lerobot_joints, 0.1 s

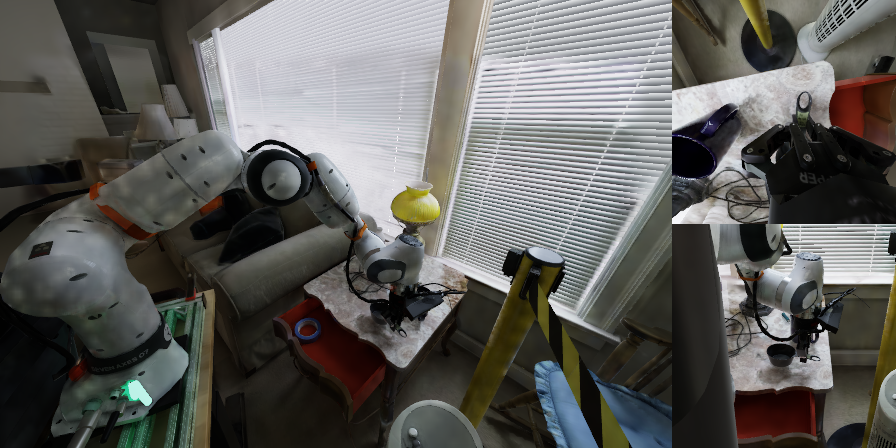R joints 11 63 -12 -87 20 146 -111, 669 -8 56, -2 0 -100, -99 -14 2, 21. Camera 254 -460 744, 35 82 -45, 92 -39 0
{"j1.pos": 10.6, "j2.pos": 63.0, "j3.pos": -12.2, "j4.pos": -86.7, "j5.pos": 20.3, "j6.pos": 146.2, "j7.pos": -110.7, "grip.pos": 23}

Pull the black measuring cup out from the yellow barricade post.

{"j1.pos": 13.5, "j2.pos": 61.6, "j3.pos": -13.8, "j4.pos": -90.1, "j5.pos": 24.8, "j6.pos": 148.2, "j7.pos": -99.2, "grip.pos": 0}
